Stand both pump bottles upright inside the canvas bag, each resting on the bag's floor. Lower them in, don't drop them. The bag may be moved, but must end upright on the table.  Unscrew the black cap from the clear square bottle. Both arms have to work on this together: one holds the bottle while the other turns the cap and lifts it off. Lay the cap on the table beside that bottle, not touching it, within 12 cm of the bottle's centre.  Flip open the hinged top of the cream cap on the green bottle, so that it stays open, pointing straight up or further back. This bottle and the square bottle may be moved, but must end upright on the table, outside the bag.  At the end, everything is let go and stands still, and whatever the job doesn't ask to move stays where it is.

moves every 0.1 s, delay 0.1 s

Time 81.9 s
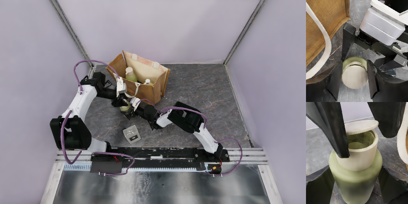C561 R445696349409494542542500591069 L454676348581558509512499401044

R502513499498500496490 L501499500500500499510
R502512499498500496490 L501500500500500499508
R502512499498500496490 L498504501
R502513499498500496490 L497506502
R502513499498500496490 L497506502499499503500
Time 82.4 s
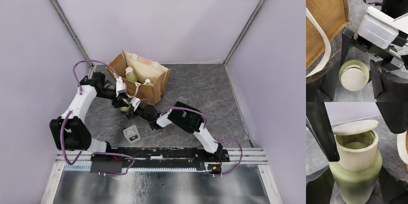C561 R445696349409494542542500591069 L456675348583554509512499401055

R502513499498500496490 L495510501
R502513499498500496490 L493514500
R502513499498500496490 L493514499
R502513499498500496490 L493514499
R502513499498500496490 L494513500
R502513499498500496490 L495512500
R502513499498500496490 L495512500499501503495
R502512499498500496490 L495512500499500503495
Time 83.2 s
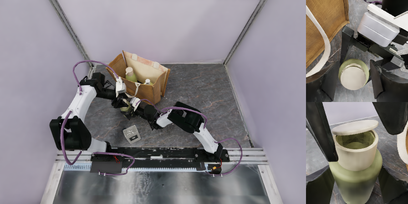C561 R445696349409494542542500591069 L455675348583555509512499401054

R502513498498500496490 L495511500499500503495
R502513499498500496490 L496510500498500502495
R502513499498500496490 L497507500498500502495
R502513499498500496490 L498505499498500501495
R502513499498500496490 L499502498499500501495
